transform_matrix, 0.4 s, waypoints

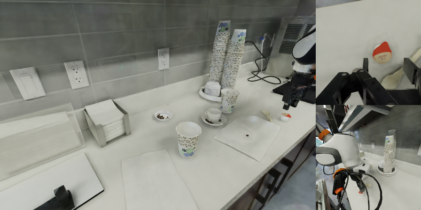R 305 -321 76, 0 0 -100, 30 95 1, 56. Camera 231 544 447, 67 -56 -48, -66 -75 -3
matrix: -0.954 0.299 0.004 0.305 0.299 0.954 0.004 -0.321 -0.002 0.005 -1.000 0.076; gripper: 0.056

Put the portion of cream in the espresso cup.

matrix: -0.954 0.298 0.003 0.306 0.298 0.954 0.008 -0.320 0.000 0.008 -1.000 0.033
